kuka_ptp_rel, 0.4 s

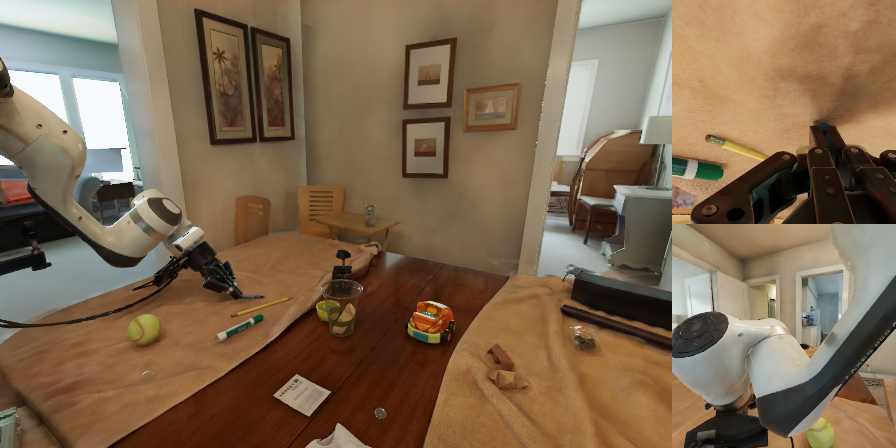R joints 85 52 -43 -110 -13 145 110, 524 344 25, 45 -45 -77, 71 70 0, 7. Camera 192 -445 445, 64 72 -27, 75 -66 -1

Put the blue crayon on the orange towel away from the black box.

PTP_REL {A1 -0.23, A2 -0.03, A3 0.11, A4 0.01, A5 0.10, A6 0.11, A7 0.02}
GRIP(4.7)
